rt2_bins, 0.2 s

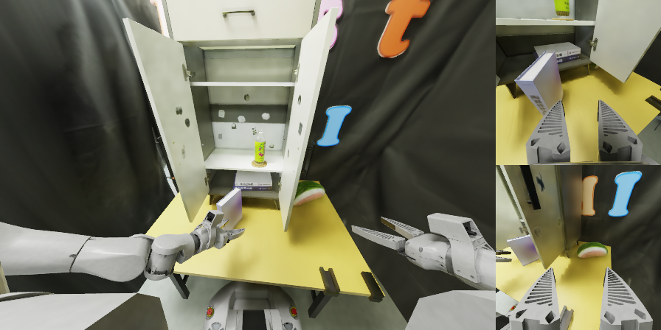R 193 -400 343, 84 22 -49, 25 -97 1, 119. L 301 85 190, 67 -46 -59, -55 -84 3, 85. Base. Camera -116 24 765, 86 0 -50, 0 -100 0

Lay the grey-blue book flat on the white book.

0 128 128 128 128 128 128 2 123 141 114 117 119 127 84 128 128 128
